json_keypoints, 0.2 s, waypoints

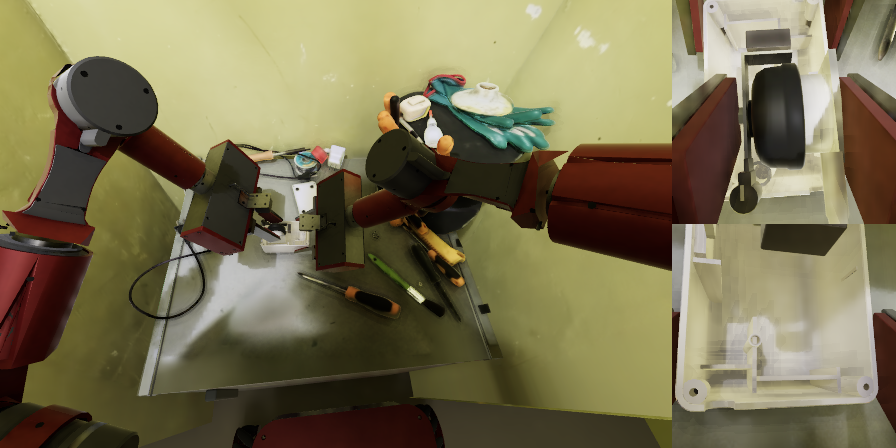R 598 101 39, 24 56 -79, 97 -6 25, 60. L 595 157 76, -3 -55 -84, -99 11 -4, 31. Camera 336 103 508, 52 -13 -85, -10 -99 9
{"right": {"points": [569.5, 33.8, 133.7, 559.6, 103.3, 28.4, 637.2, 98.5, 48.6]}, "left": {"points": [598.6, 222.1, 176.8, 570.0, 159.5, 75.3, 620.7, 153.8, 77.3]}}

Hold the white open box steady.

{"right": {"points": [569.6, 33.8, 133.8, 565.1, 103.0, 29.9, 631.7, 98.8, 47.1]}, "left": {"points": [598.8, 220.4, 170.6, 575.1, 158.8, 68.4, 615.0, 154.4, 69.7]}}
